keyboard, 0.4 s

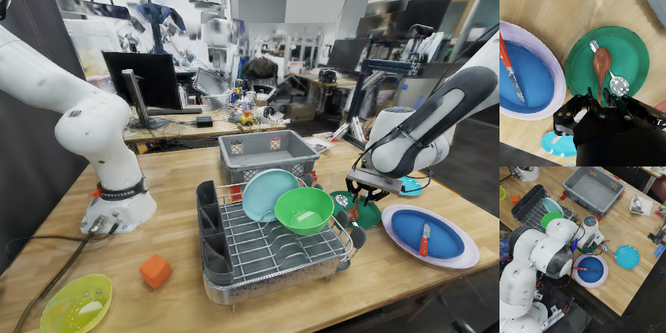R 411 495 547, 5 100 6, -82 1 57, 33. Camera 528, 1 54 84, 100 -2 0

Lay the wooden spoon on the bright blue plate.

> r1 x33
